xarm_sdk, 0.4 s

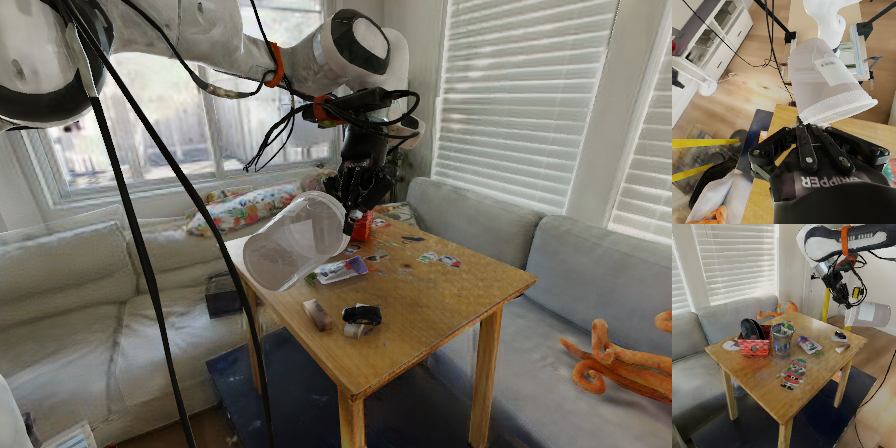R 475 -102 186, -58 -23 -78, -12 97 -20, 5. Camera 133 -437 385, 64 67 -38, 72 -70 -3
arm.set_servo_cartesian([475.4, -101.6, 186.2, -165.4, -36.0, 178.1])
arm.set_gripper_position(53)

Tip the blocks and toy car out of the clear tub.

arm.set_servo_cartesian([483.3, -35.3, 196.9, -167.0, -15.7, 171.4])
arm.set_gripper_position(2)
